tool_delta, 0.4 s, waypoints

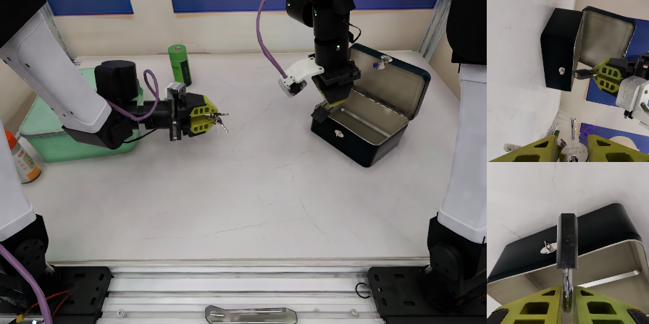R 172 356 487, 20 98 0, -21 4 98, 4. L -74 376 478, 96 17 21, 14 -98 17, 16. Camera 477, -2 74 67, 100 3 0

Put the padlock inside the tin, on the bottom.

R470518498484485502496 L500500500500500500484
